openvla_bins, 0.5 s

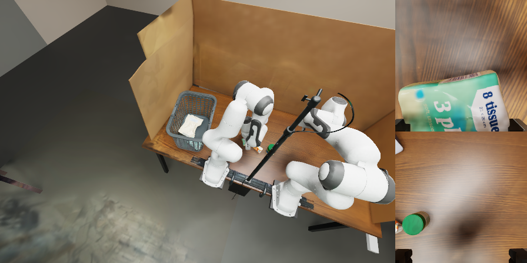R 729 -2 1139, 3 55 83, 93 28 -22, 78. L 401 79 1421, 25 56 79, 13 -83 54, 67. Camera 1300, 0 -54 -84

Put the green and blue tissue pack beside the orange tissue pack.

128 128 128 128 128 128 254 128 135 139 128 128 128 203
